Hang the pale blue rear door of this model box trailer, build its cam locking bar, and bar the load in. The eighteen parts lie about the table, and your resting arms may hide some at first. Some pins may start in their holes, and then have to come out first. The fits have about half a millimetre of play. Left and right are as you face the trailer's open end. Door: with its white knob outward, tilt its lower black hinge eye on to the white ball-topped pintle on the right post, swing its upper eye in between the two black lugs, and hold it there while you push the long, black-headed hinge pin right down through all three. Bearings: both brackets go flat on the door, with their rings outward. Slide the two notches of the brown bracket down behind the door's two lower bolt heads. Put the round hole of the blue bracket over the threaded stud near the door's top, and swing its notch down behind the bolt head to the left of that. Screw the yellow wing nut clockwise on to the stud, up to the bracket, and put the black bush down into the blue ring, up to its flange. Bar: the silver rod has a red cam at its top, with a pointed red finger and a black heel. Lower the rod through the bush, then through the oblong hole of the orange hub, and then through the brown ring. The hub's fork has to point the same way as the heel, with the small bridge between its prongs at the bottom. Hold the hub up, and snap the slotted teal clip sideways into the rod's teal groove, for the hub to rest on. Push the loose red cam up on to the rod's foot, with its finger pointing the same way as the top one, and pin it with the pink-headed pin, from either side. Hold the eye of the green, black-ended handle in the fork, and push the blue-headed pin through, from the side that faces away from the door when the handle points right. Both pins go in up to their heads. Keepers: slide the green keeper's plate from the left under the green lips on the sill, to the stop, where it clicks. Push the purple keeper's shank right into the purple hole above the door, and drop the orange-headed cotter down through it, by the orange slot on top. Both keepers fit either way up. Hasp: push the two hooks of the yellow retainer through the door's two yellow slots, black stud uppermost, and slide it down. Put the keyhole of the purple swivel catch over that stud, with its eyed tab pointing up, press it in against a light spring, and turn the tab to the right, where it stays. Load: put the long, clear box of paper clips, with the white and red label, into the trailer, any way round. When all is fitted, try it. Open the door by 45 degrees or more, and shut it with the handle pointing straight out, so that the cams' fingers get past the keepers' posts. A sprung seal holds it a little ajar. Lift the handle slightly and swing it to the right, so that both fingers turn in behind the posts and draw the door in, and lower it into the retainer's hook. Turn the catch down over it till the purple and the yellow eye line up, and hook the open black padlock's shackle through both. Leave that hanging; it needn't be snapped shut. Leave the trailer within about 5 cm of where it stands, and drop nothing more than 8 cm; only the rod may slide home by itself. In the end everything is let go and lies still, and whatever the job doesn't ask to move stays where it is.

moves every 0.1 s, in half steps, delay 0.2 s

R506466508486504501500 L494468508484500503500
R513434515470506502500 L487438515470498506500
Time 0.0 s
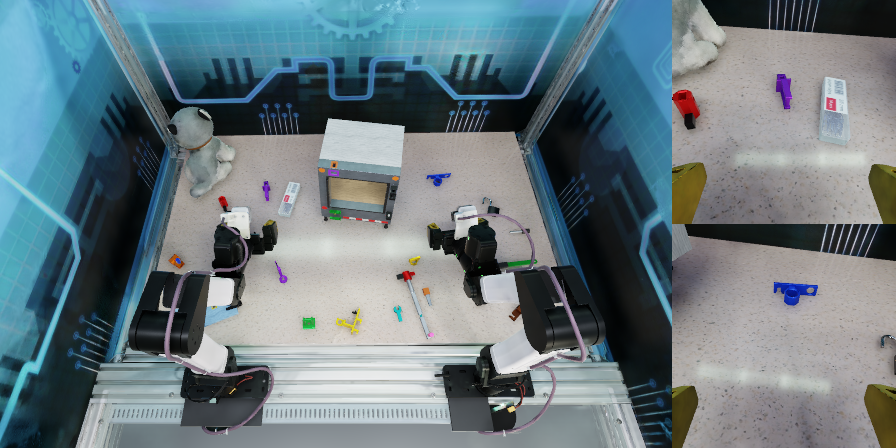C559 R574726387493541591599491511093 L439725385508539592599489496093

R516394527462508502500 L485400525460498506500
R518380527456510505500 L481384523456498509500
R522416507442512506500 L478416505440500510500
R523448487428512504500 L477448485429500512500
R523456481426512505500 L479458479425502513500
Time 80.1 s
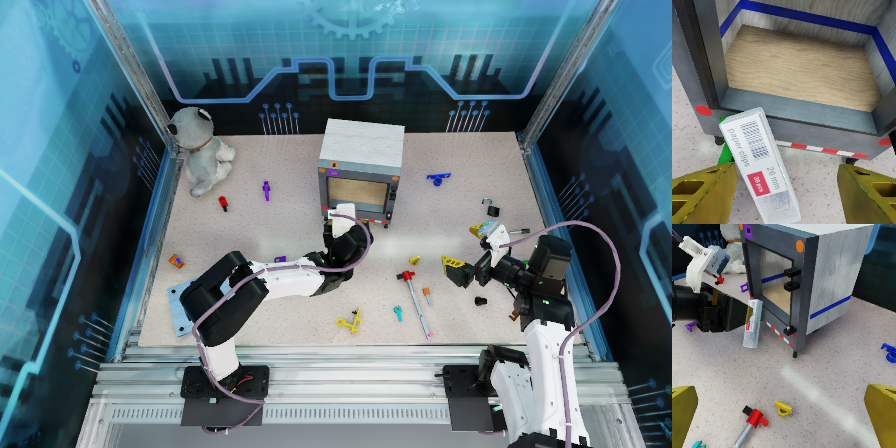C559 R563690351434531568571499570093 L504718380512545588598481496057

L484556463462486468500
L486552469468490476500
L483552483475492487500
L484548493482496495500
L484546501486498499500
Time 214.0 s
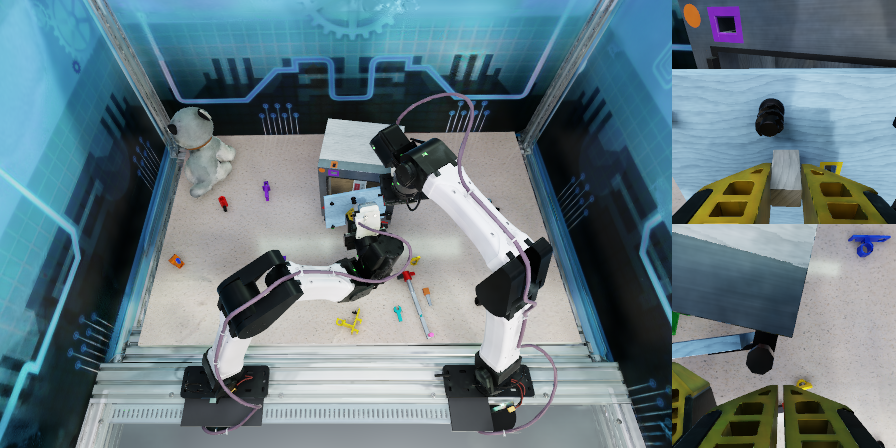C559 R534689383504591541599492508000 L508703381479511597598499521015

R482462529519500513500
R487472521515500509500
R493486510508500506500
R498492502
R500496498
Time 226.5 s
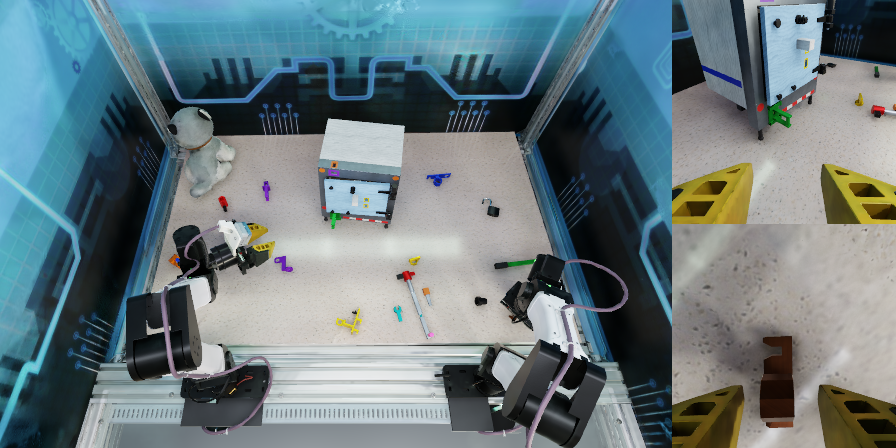C559 R613742330525594521566498425040 L456709365584515552552499415038

R500506500
R500506500
R500506498
R500504498
hold
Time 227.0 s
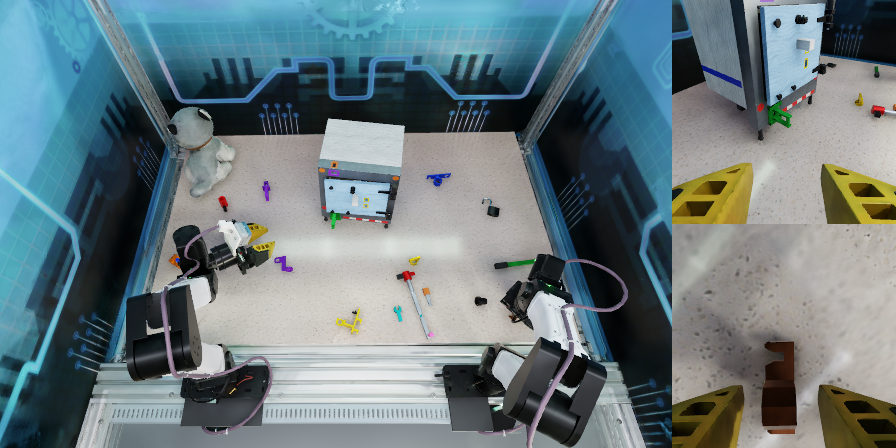C559 R614742331525594521566499425040 L456709365584515552552499415038

hold
hold
R500500500502500500460
R500500500502500500460
R500500500500500500483
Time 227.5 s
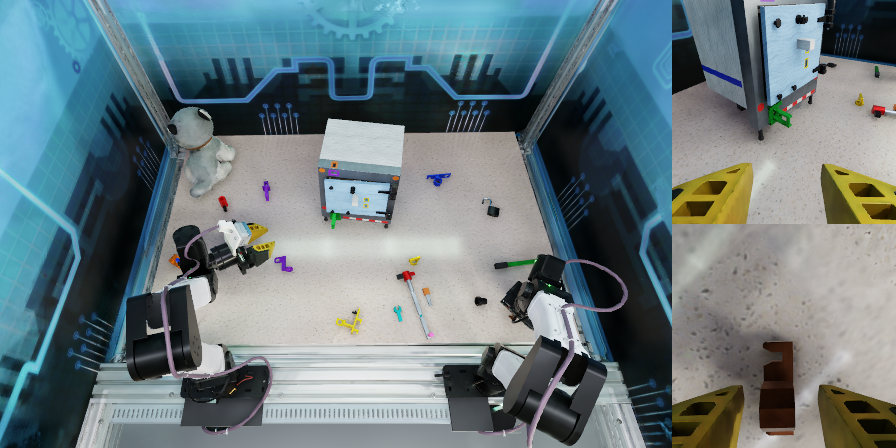C559 R614743331525595521567499425028 L456709366584515552552499415038

R500500500500500500485
R500500500500500500485
R500498500500500500485
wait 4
R496470502502496498490
R490442505502494498490
R473430514503480490490
R459426525505468482490
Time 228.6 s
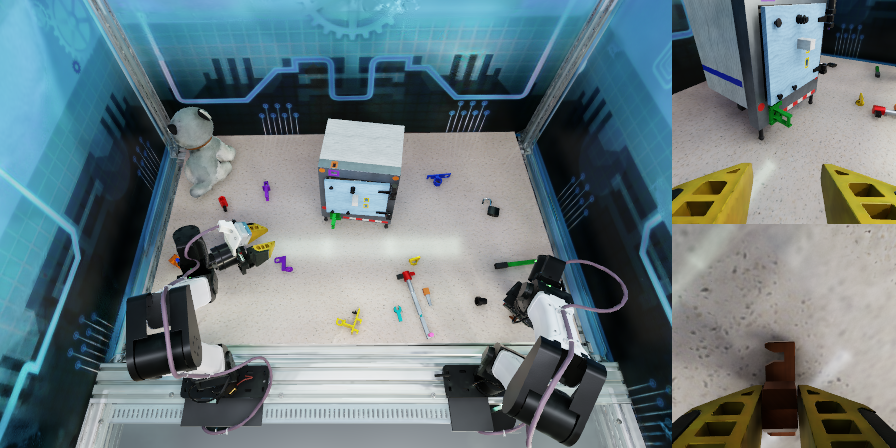C559 R613741330525595521567499425016 L456709366584515552553499415038

R445442521503462476490
R451452513498464472490
R457452515500468468490
R463448518504472466490
R463444522510474465490
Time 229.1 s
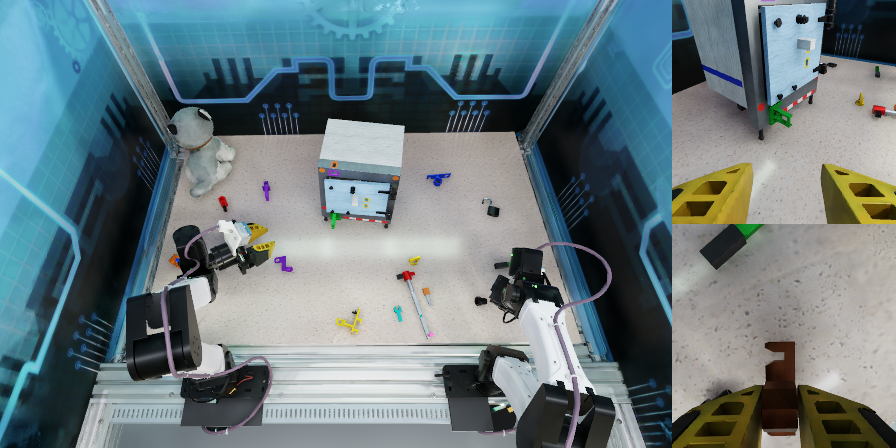C559 R602733335526591532585494447016 L456709366584515552553499415038

R465440524512474465490
R464440526514476465490
R462440528516476463490
R460444531518476463490
R458446533520476463490
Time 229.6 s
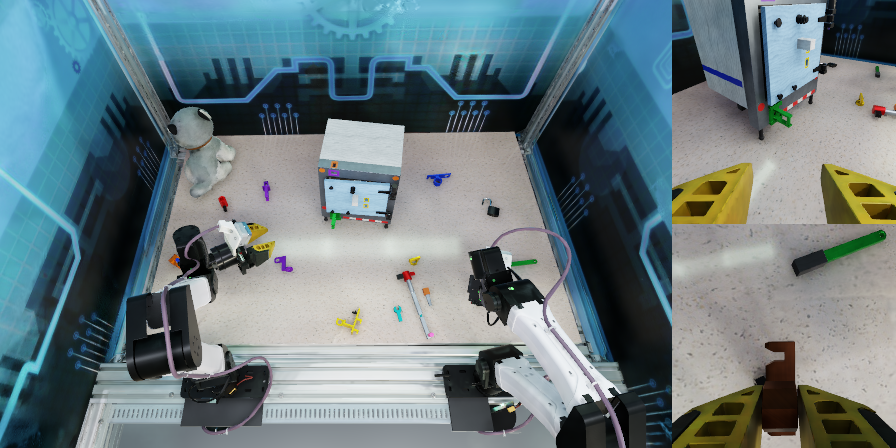C559 R589727339530585543594480474016 L456709366584515552553499415038

R456448535522478461490
R450446539524478462490
R445446545530478462490
R439444550534478464490
R431444554538478466490
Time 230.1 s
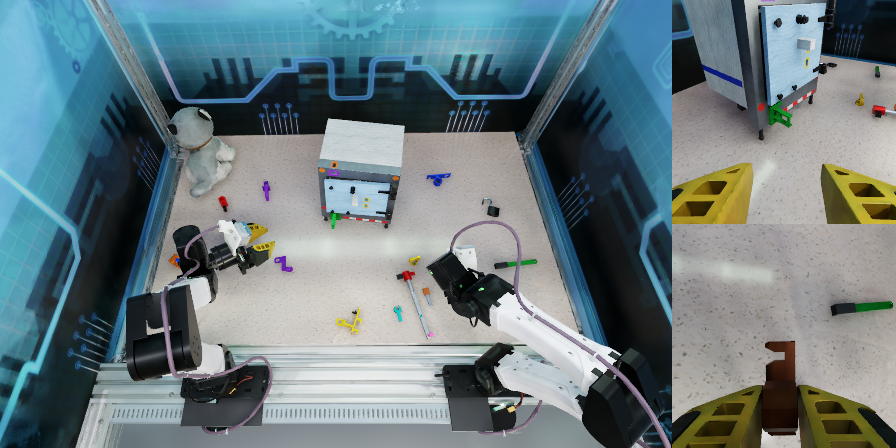C559 R576724343534576556591458500016 L456709366584515552553499415038

R425442557540478467490
R421442559540476469490
R417442559540474467490
R413442557540474467490
R409442556540472467490
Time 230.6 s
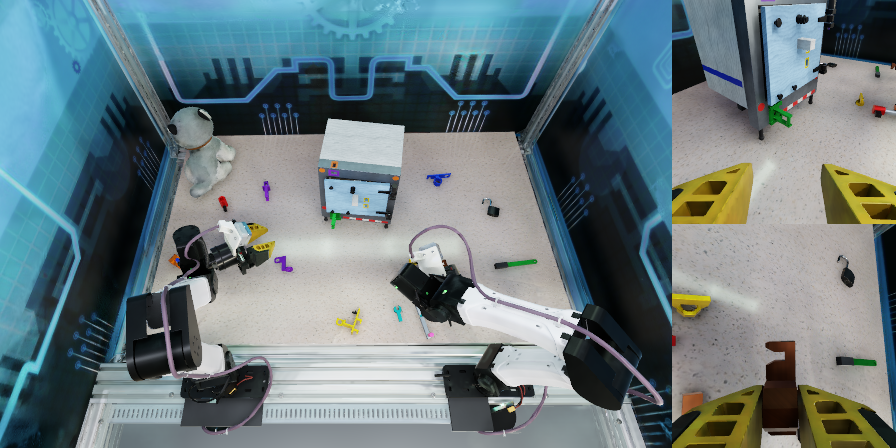C559 R563721349535562570581442511016 L456709366584515552553499415038

R407440556540470467490
R407440554540470467490
R403438554540470467490
R401440550540470467490
R401442548538472468490
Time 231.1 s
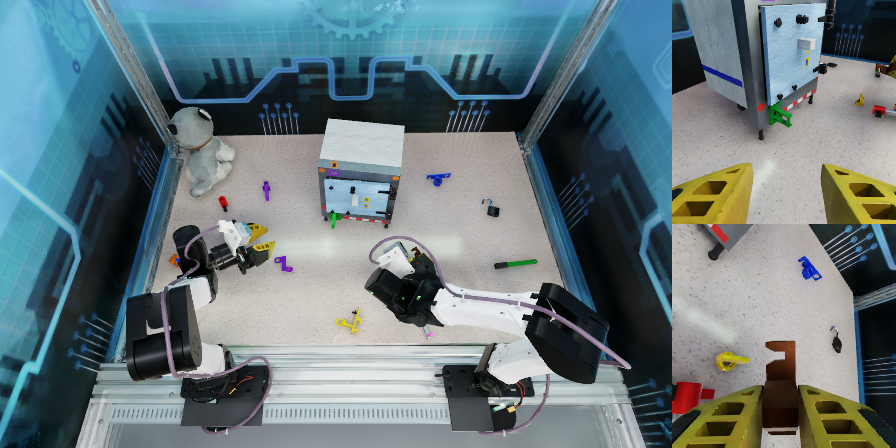C559 R547719357527545585563425520016 L456709366584515552553499415038

R403444544538472470490
R406448540536472468490
R408450538534472470490
R412450537534472470490
R410452538532472472490
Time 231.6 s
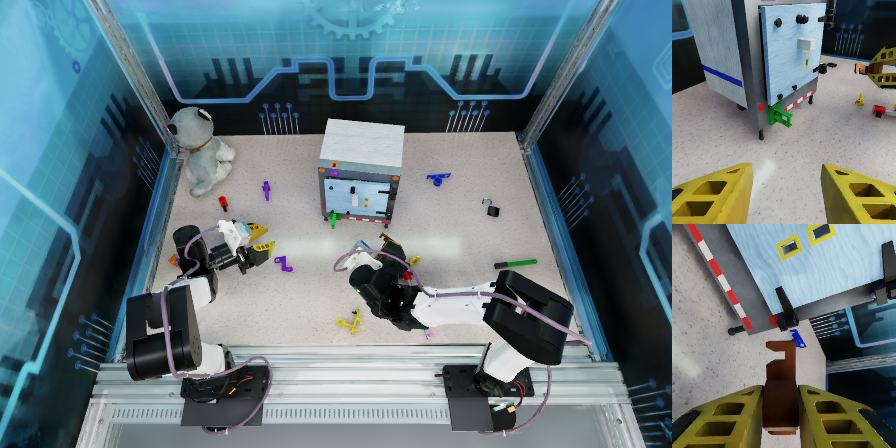C559 R526714366512525596537409519016 L456709366584515552553499415038

R404450536530468474490
R396444536531466476490
R388436539531462480490
R388438537531462480490
R417450527525472488490
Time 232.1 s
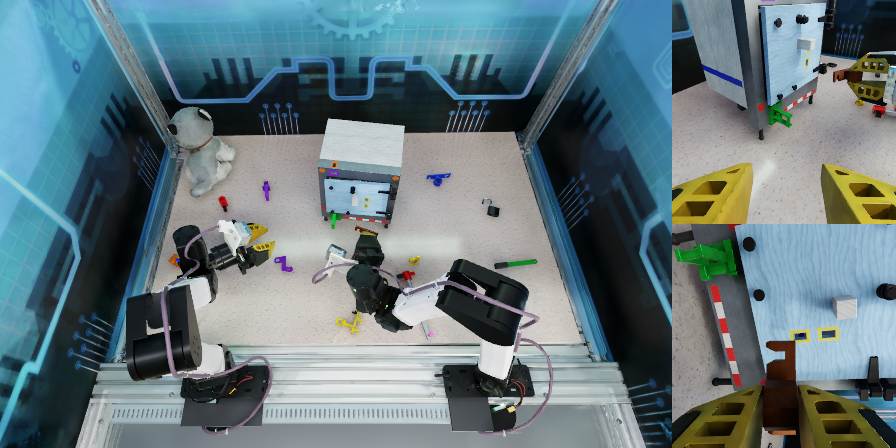C559 R511712372496511599510401512016 L456709366584515552553499415038

R438466534521478491490
R452478537518482495490
R457484543516484499490
R464482532512488503490
R472482526510490507490
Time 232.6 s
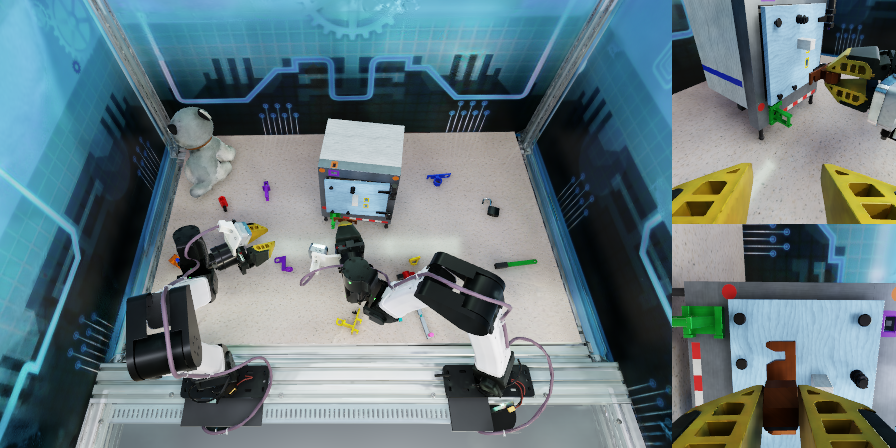C559 R501711377484505599497400505016 L456709366584515552553499415038

R477482523509494511490
R482486525509496511490
R485490525509498511490
R485490523509496511490
R485486521509496513490
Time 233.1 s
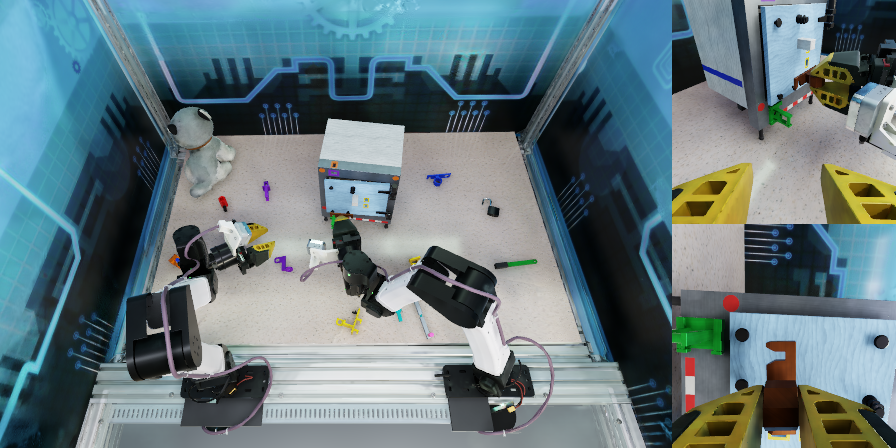C559 R500712382481504598494400503016 L456709366584515552553499415038

R485484523509498513490
R485482519509498513490
R485480515507498514490
R485478509507498514490
R485478509507498514490
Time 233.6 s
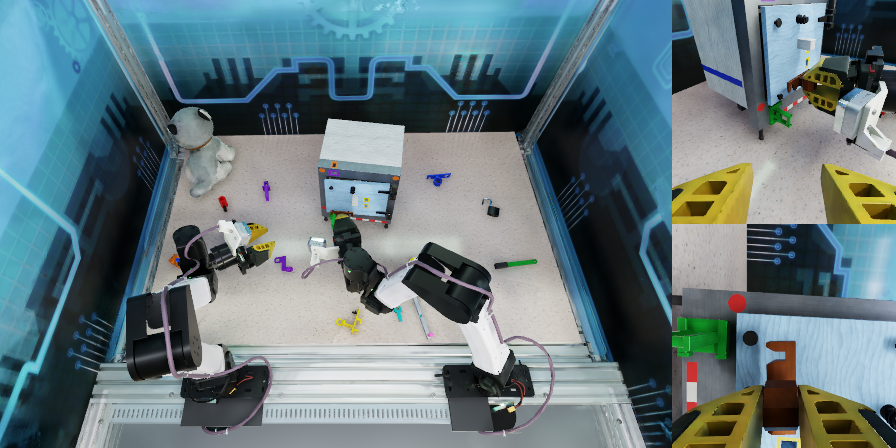C559 R500715385480504598493400503016 L456709366584515552553499415038

R485478509507498514490
R485478509507498514490
R488480507507498512490
R494488502505500510490
R498496500502500506490
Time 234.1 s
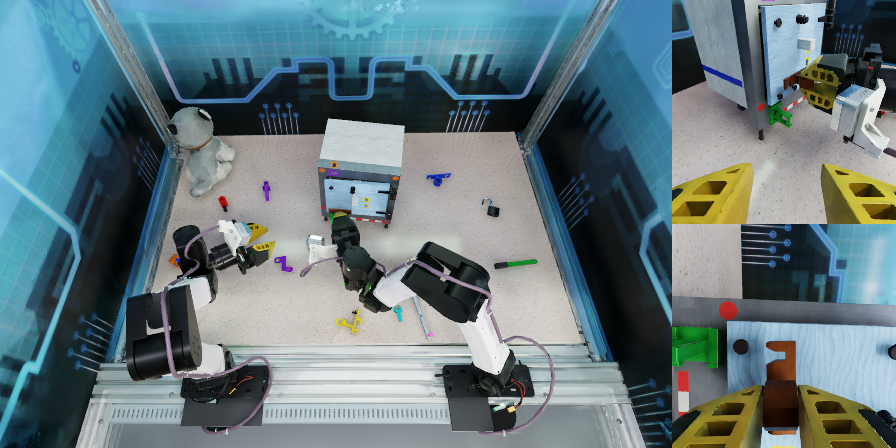C559 R498713385479502598496400501016 L456709366584515552553499415038

hold
hold
hold
hold
hold
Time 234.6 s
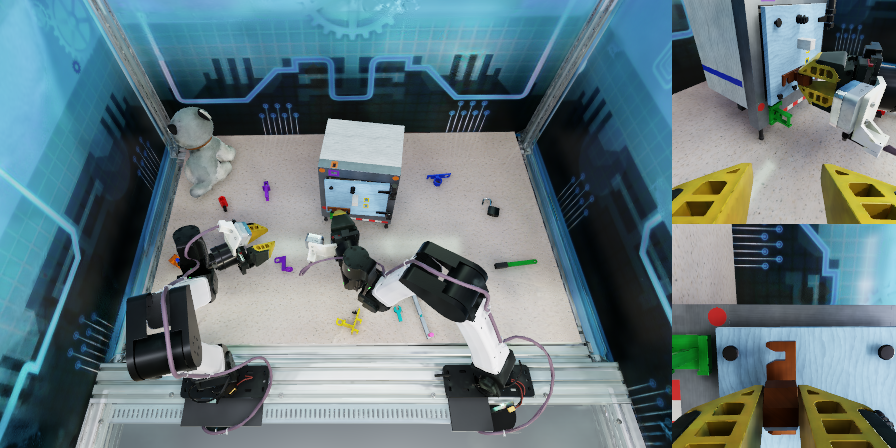C559 R498712386479499598499400499016 L456709366584515552553499415038

R503506510500498500490
R503508520
R503508520500496500490
R503510518
R501508514500494500490
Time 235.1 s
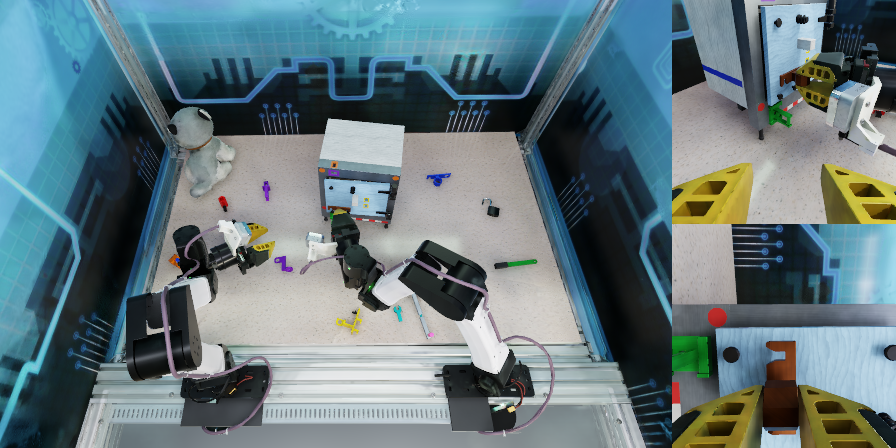C559 R499713388479499598499400499016 L456709366584515552553499415038

R499510512500492500490
R499508510500494498490
R498508506
R496512504
R498516504
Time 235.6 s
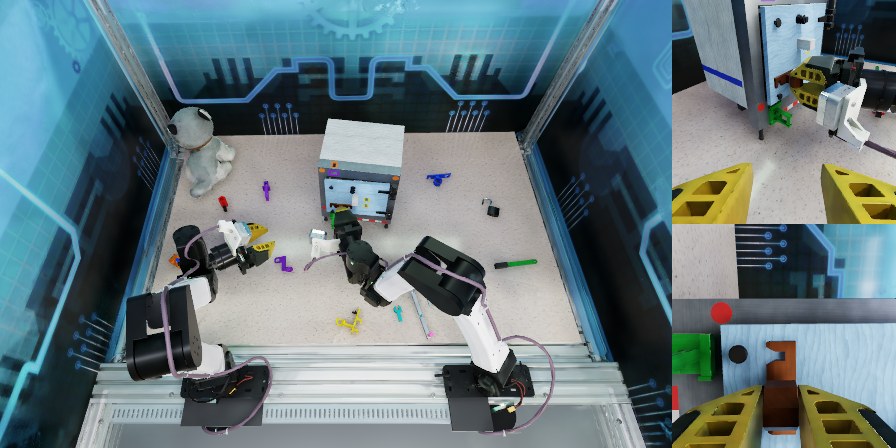C559 R499714390477500597499400500016 L456709366584515552553499415038

R498514504
R500510504
R502506504
R502506504
R502504504
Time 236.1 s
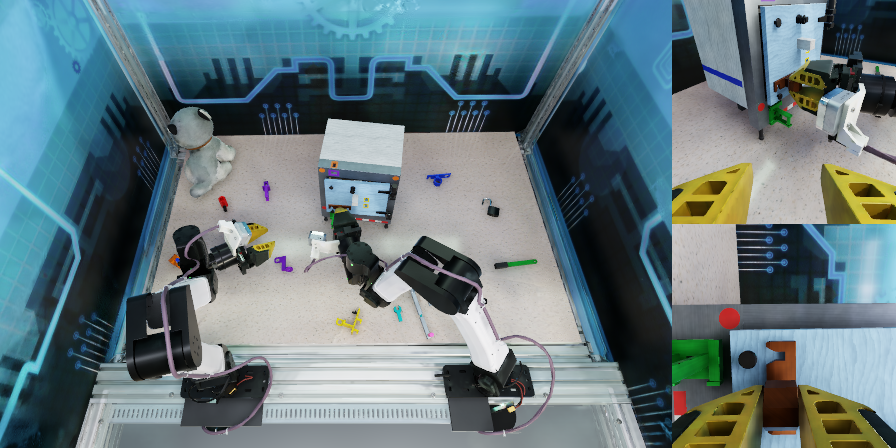C559 R498716390476499597500400499016 L456709366584515552553499415038

R502504504
R502506504
R502504504
R502504504
R502504502
R502504502
R502504502
R502504502
R502504502
R502504500
R502504500
R502504500
R502504500
R502504500
R502510500
R502516500
R502514500
R502514500
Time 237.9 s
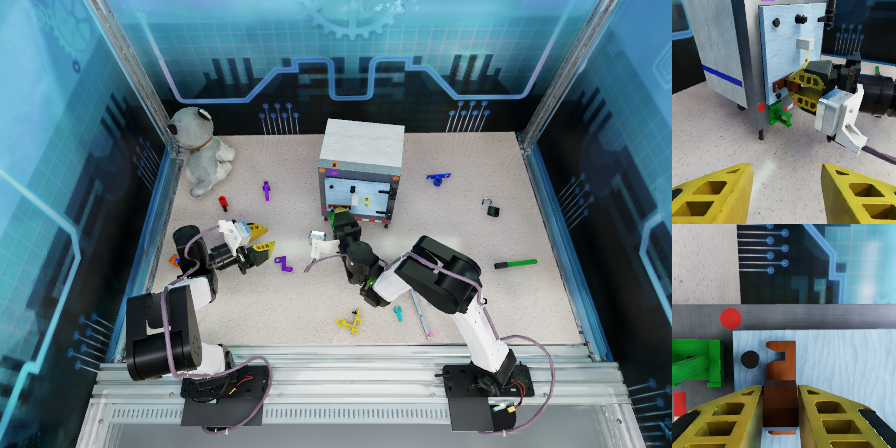C559 R498716391475500597499400499016 L456709366584515552553499415038

R502514500
R502516500
R502520498500498500490
R502526498
R502528498
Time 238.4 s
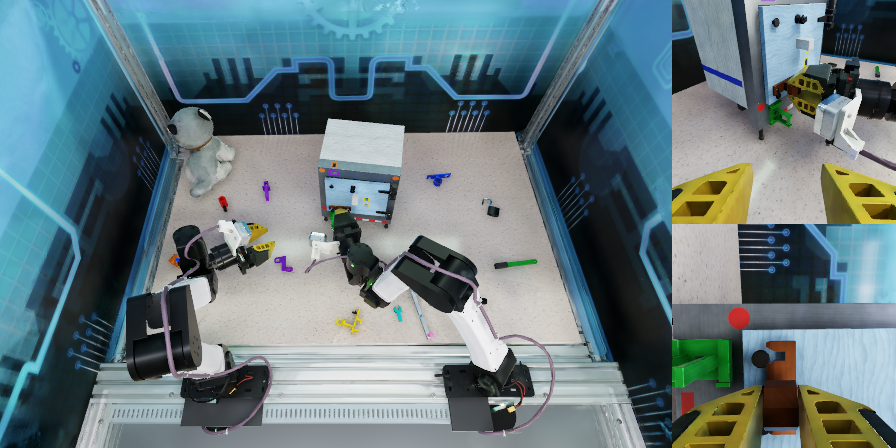C559 R498718391476498597500400498016 L456709366584515552553499415038

R502526498
R502526498496498494490
R502526498494498494490
R502526498494498494490
R502526498494498494490
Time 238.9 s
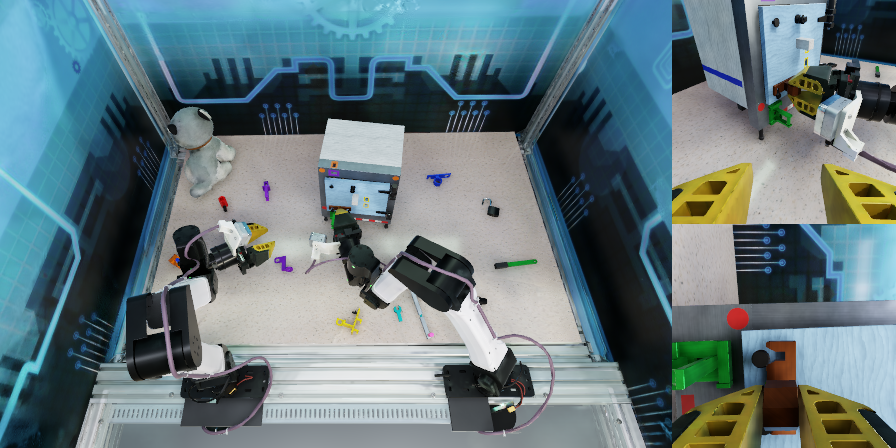C559 R499718391475496597502400496016 L456709366584515552553499415038

R502526498494498494490
R502526498494498494490
R502526498494498494490
R500524498494498494490
R500524498494498494490
R500524498494498494490
R500524498494498494490
R500524498494498494490
R500518498494500494490
R500512498494500494490
R498506496492500494490
R496500494492498494490
R496492494492500494490
R496486496492500494490
R496488496494500494490
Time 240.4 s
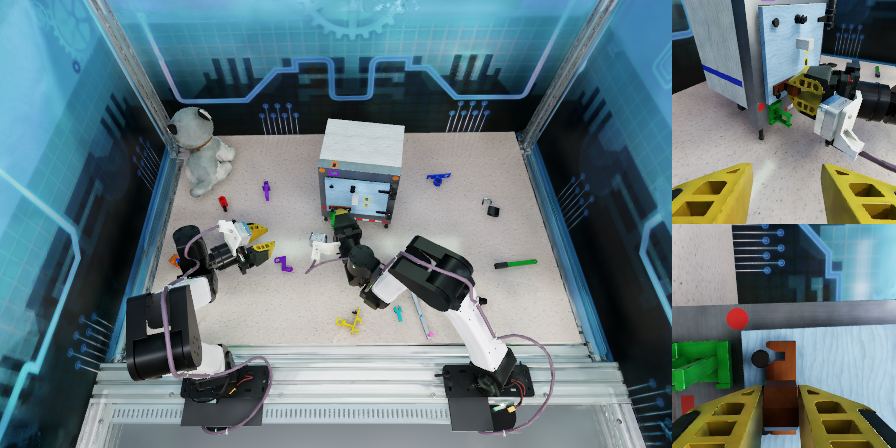C559 R499718391475496597502400496016 L456709366584515552553499415038

R496488494496500494490
R496488494496500494490
R496488494496500494490
R496488494496500494490
R496488494498500494490
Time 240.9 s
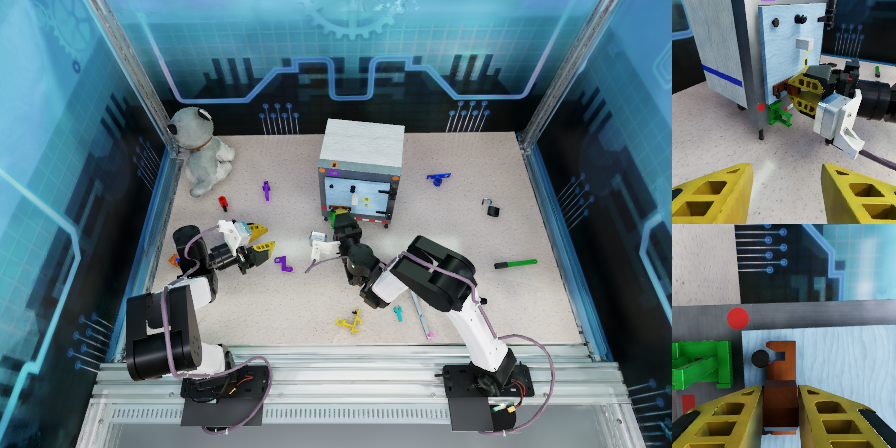C559 R499718391476497597502400498016 L456709366584515552553499415038

R496488494498500494490
R496488494
R496488494498500494490
R496488494
R496488494
R496488494
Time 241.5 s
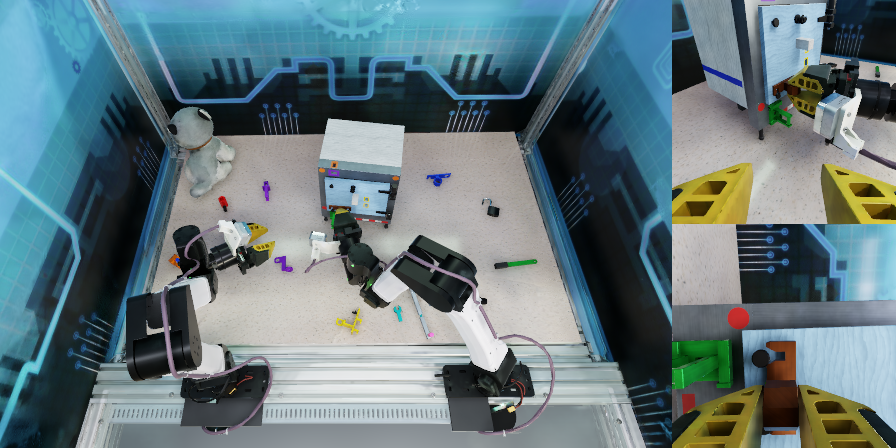C559 R499718391476498597502400499016 L456709366584515552553499415038

R496488494
R496492492
R495496488
R495498490
R498496492500500498490
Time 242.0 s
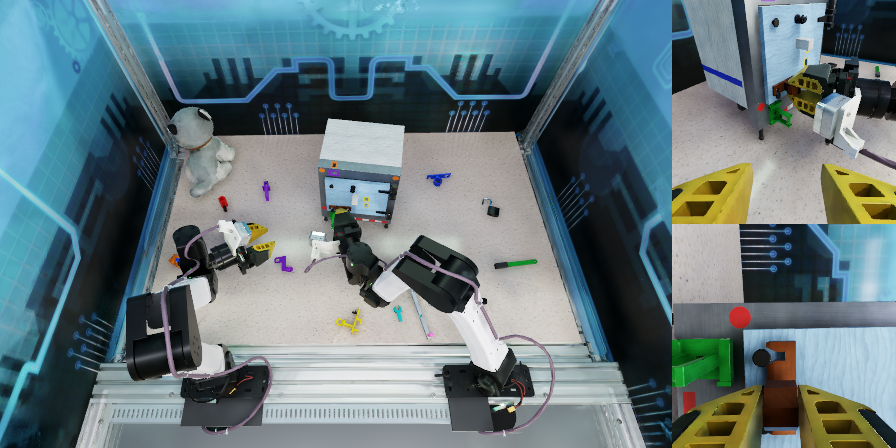C559 R499718391476500597500400500016 L456709366584515552553499415038

R498496492
R496496492
R496496492
R496496492
R498496494
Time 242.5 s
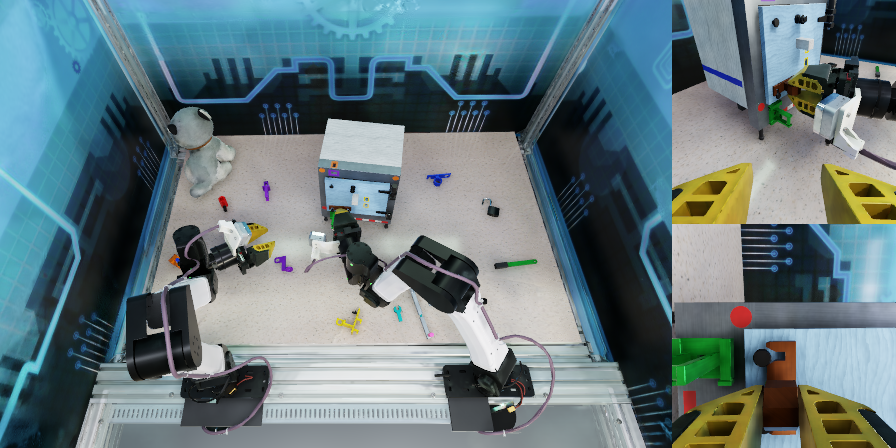C559 R499718391476500597499400500016 L456709366584515552553499415038

R498496494
R500496496
R502496498
R502496498
R502496498
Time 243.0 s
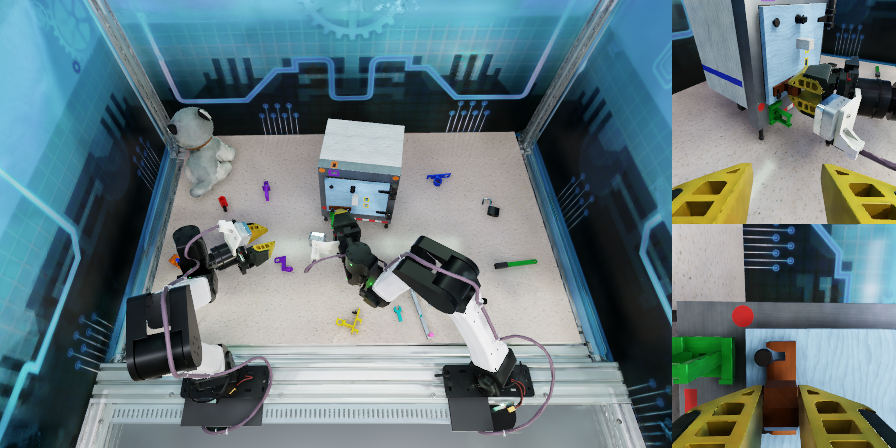C559 R499718390476501597498400500016 L456709366584515552553499415038

R502496500
R502494500
R500494500
R500496500
R500494500
R500494500
R502500502
R506504504
R506504504
R504508502
R500506502504500506490
R500510504504500506490
R502514504504500506490
R502514504504500506490
R502508504504502508490
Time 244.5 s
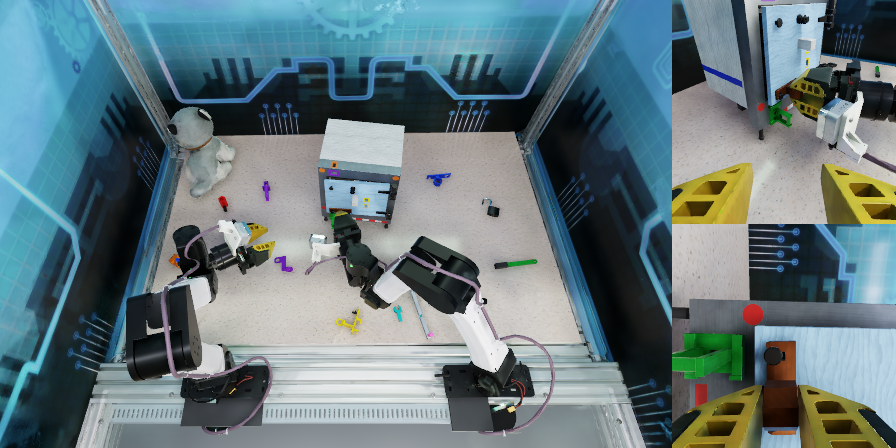C559 R499720390476502597496400502016 L456709366584515552553499415038

R502506504504502508490
R502506504504502508490
R500504504504500508490
R500504502504500506490
R500504504504500506490
R500504504
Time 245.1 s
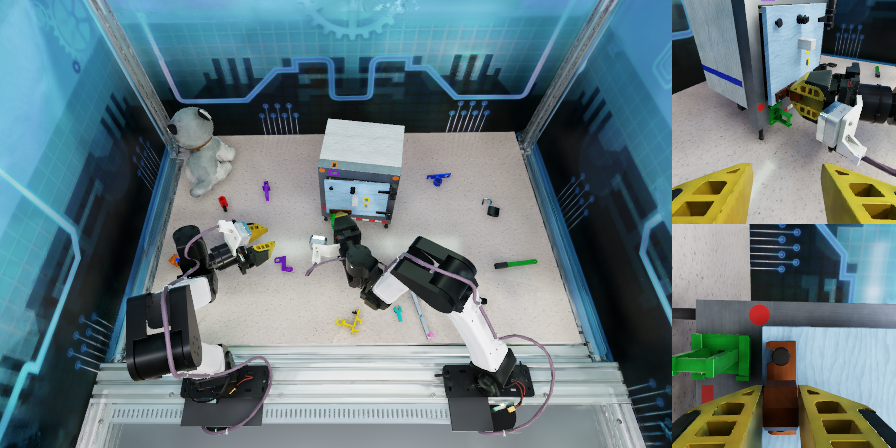C559 R499720390476501597497400501016 L456709366584515552553499415038

R500504504
R500502504
R500502504
R500502504
R500504504
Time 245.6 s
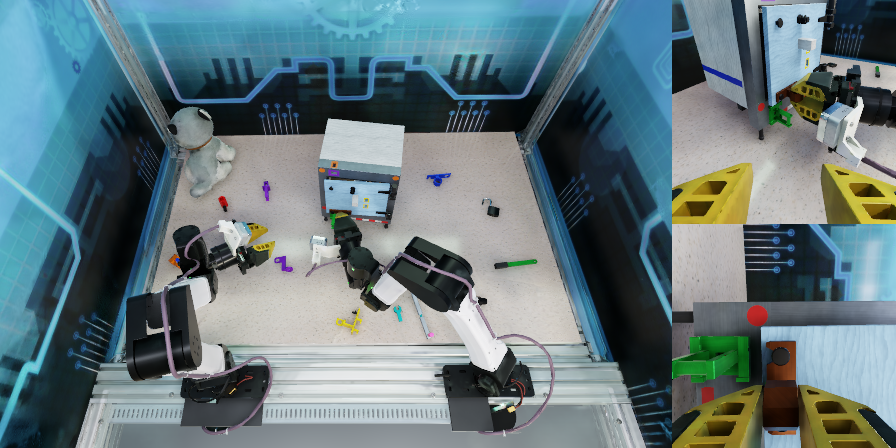C559 R499720390475499597500400499016 L456709366584515552553499415038

R500502502
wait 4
R500500500500500500532
R500500500500500500532
R500498500500500502525
R498486498504500506500
R498480498504500508500
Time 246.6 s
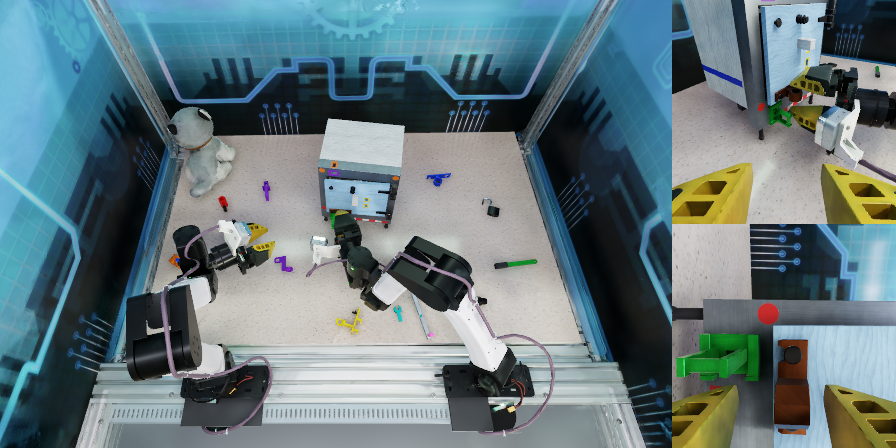C559 R499723390476501597498400501046 L456709366584515552553499415038

R498482498504500508500
R498480498504500508500
R498482498504500506500
R498482498504500506500
R498484498504500506500
R498484498504500504500
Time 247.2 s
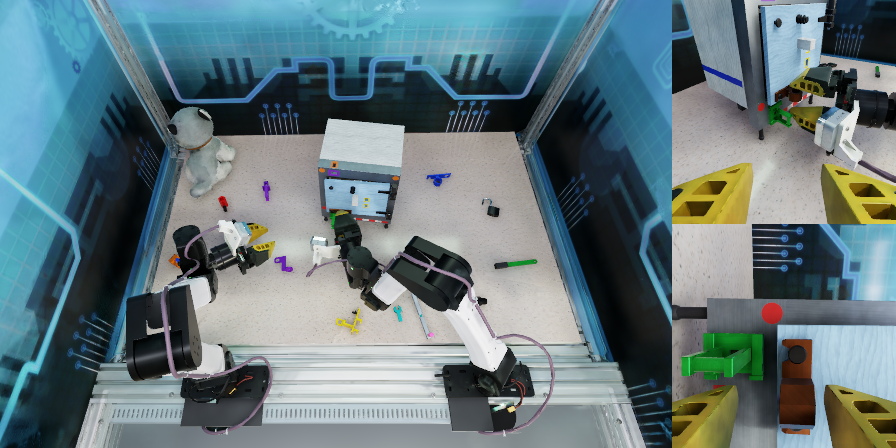C559 R499723390476501597498400501047 L456709366584515552553499415038

R500488500
R500492500
R500494500
R500496500
hold
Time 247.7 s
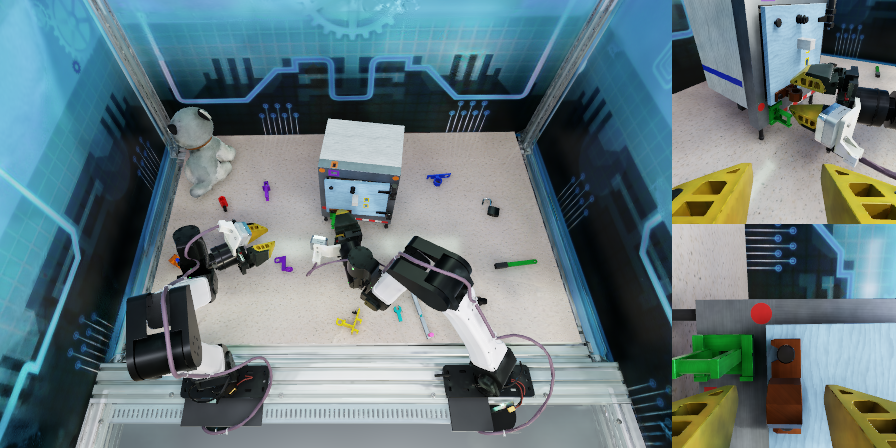C559 R499721390476499597500400499047 L456709366584515552553499415038

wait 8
R499498490
R499498478500498500500
R504498472
R506500464
R517502443
R523500424
R543494421493504510500
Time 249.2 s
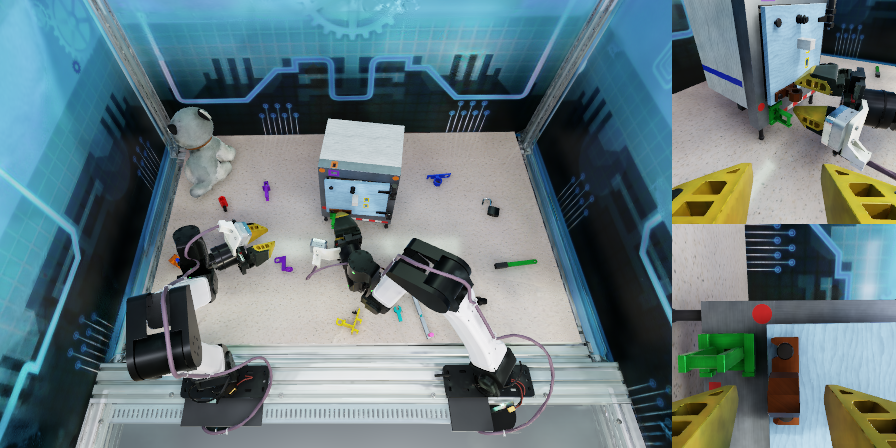C559 R499721386476499597500400499047 L456709366584515552553499415038

R562488430487506521500
R583484451480512535500
R594486462475516544500
R569502478478512533500
R569518478474512530500
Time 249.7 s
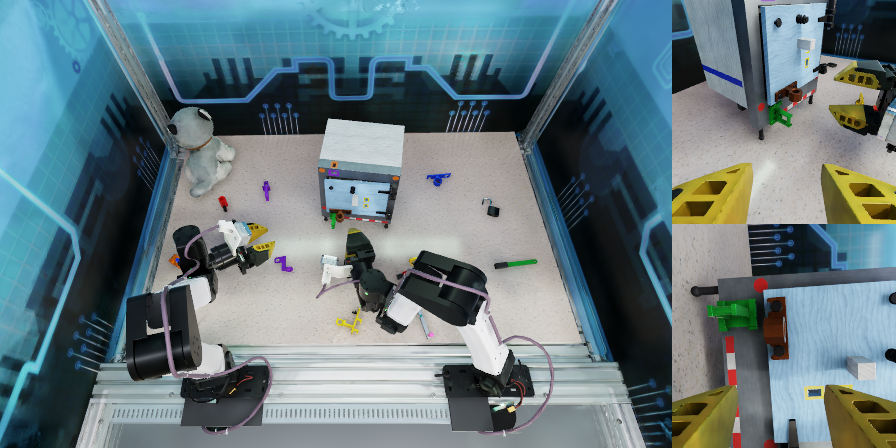C559 R509717373477502597512401505047 L456709366584515552553499415038

R577532475468512528500
R594534470462512530500
R598526472462514536500
R595532482460514536500
R591548486458512535500
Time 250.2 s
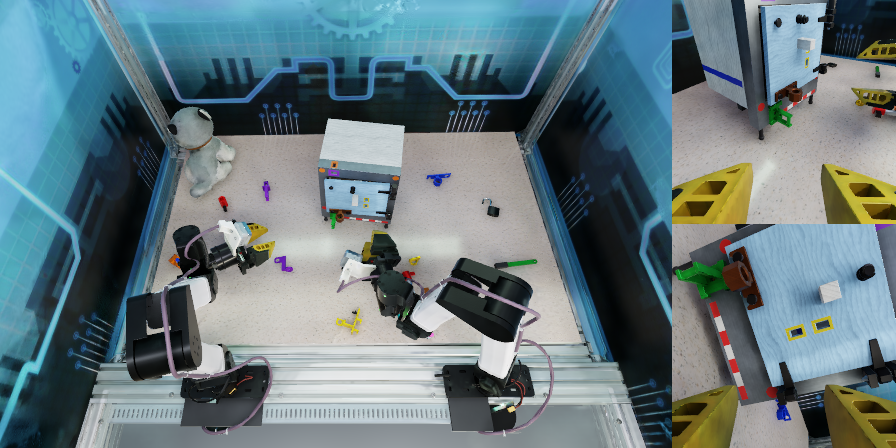C559 R521713369482508598534407514047 L456709366584515552553499415038

R586560497456512533500
R580566503456508533500
R573572516456508533500
R570574526456506535500
R558576537458506535500
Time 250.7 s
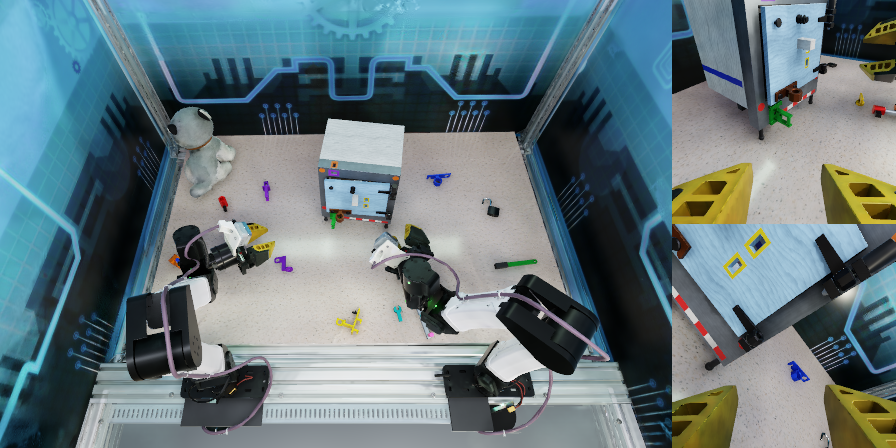C559 R539710372491518598560423519047 L456709366584515552553499415038

R547568547462504534500
R525552543470502532500
R517548551472502532500
R517554555470502532500
R521554553472502530500
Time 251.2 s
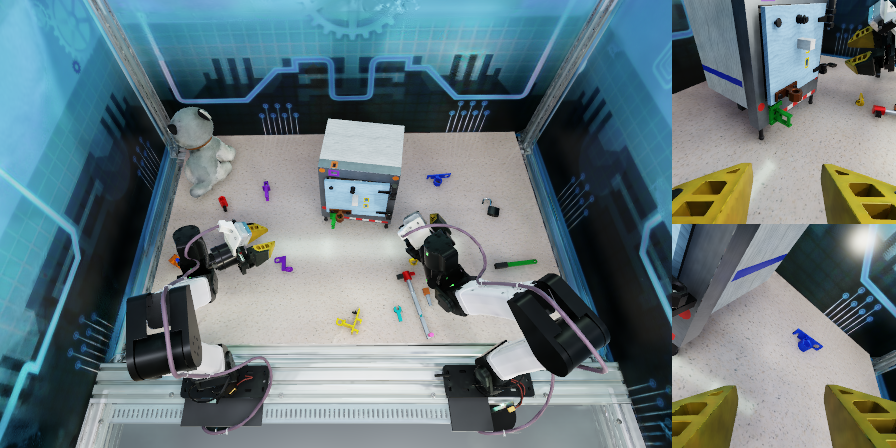C559 R553716383497531595578442522047 L456709366584515552553499415038

R525554555472504532500
R525556555470504534500
R521556553472504532500
R523556555472506532500
R525560555470506534500
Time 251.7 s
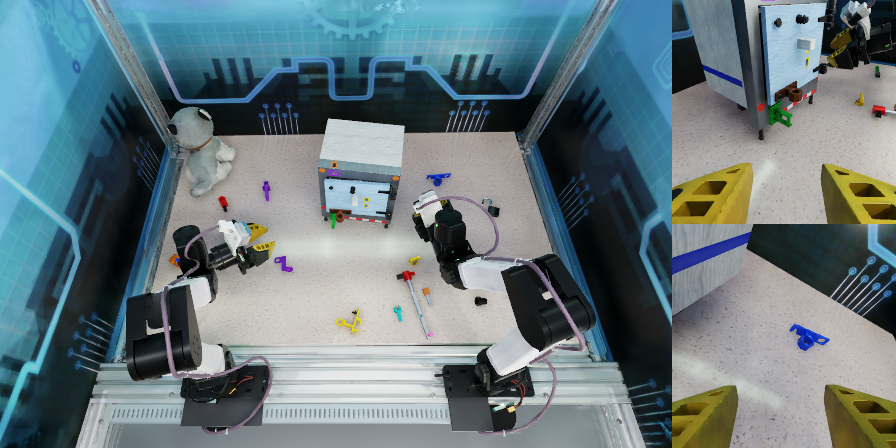C559 R561718396498538592588457520047 L456709366584515552553499415038

R525560551470506532500
R529560550468506534500
R527562550468506536500
R525564547468506534500
R523568543468506532500
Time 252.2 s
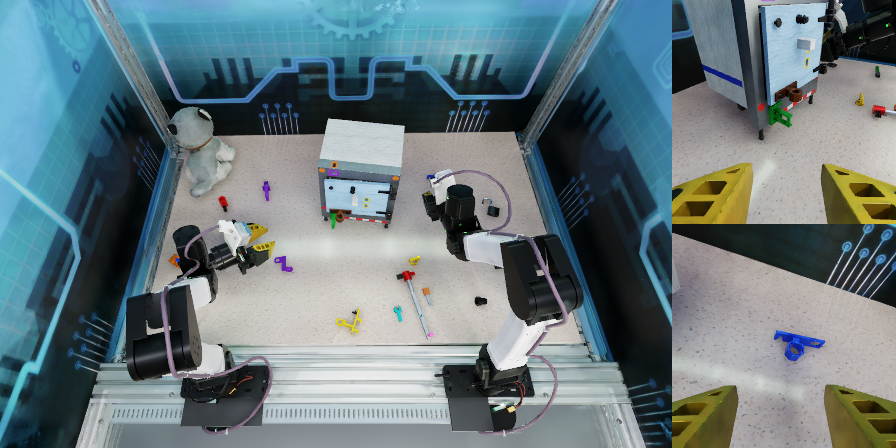C559 R569720412498545589596477514047 L456709366584515552553499415038

R516570535470504530500
R512570529472504528500
R509568521473504524500
R505564510475502520500
R498564506477498515500
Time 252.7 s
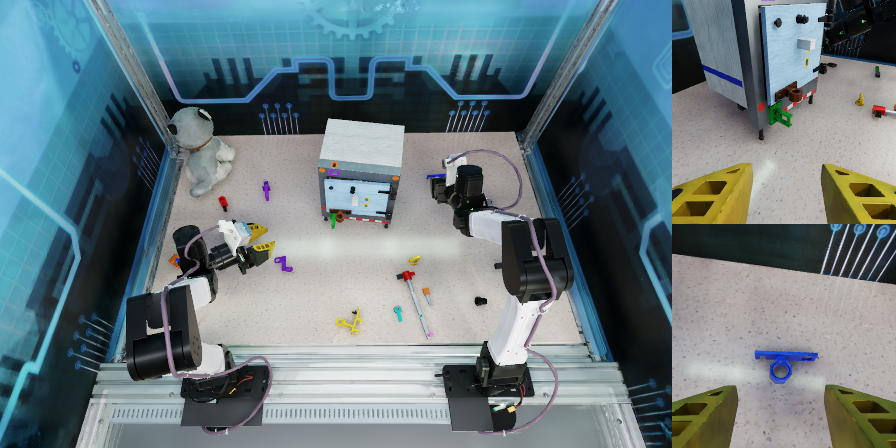C559 R574723422497550586599490509047 L456709366584515552553499415038

R496564502481498511500
R494566502481498509500
R494564500483498509500
R494560502484498507500
R496558502484496507500
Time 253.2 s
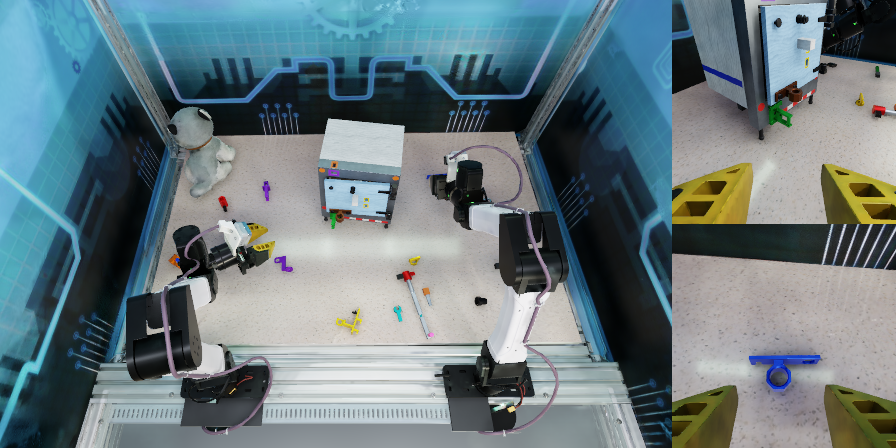C559 R575727426496553584600496508047 L456709366584515552553499415038

R496556502486496507500
R496550498486496507500
R496546496486498507500
R496542494488498507500
R498542494488498507500
